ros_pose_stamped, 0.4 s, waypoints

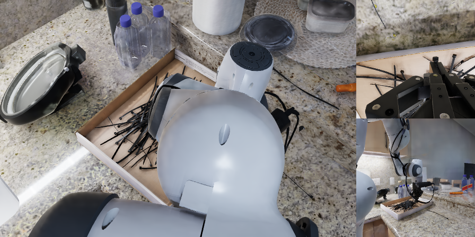R 538 158 99, 6 11 -99, -95 31 -3, 4. Camera 98 12 861, 49 28 -82, 50 -86 0
pose: {position: {x: 0.5383, y: 0.1577, z: 0.0986}, orientation: {x: -0.588, y: 0.806, z: 0.027, w: 0.060}}
gripper: {position: 0.0040}

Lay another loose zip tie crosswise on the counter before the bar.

pose: {position: {x: 0.5320, y: 0.1452, z: 0.1128}, orientation: {x: -0.609, y: 0.790, z: 0.041, w: 0.055}}
gripper: {position: 0.0000}
